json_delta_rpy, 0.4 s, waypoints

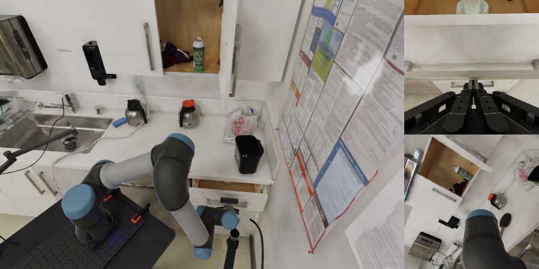R 503 -409 -107, 59 30 -75, 45 -89 0, 1. Camera -129 -649 1001, 64 42 -64, 54 -84 0

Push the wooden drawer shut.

{"arm": {"position": {"x": 35.1, "y": 19.1, "z": 0.0}, "rotation": {"roll": 0.3, "pitch": 0.0, "yaw": 0.3}, "grip": 0.00}}
